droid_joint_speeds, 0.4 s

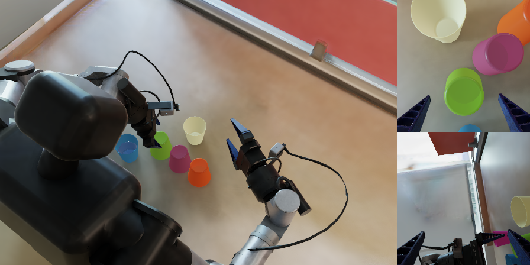R joints -17 -34 0 -79 -123 62 -87, 454 -142 219, 54 84 -5, -11 1 -99, 103. L joints -45 49 -47 -116 51 75 71, 368 76 107, 27 -32 -91, -75 -66 1, 89. Camera -126 -432 1300, 42 29 -86, 57 -82 0

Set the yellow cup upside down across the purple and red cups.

[0.00, 0.00, 0.00, 0.00, 0.00, 0.00, 0.00, 0.00, -0.34, -0.37, 0.00, 0.37, -0.12, 0.22, -0.32, 0.13]
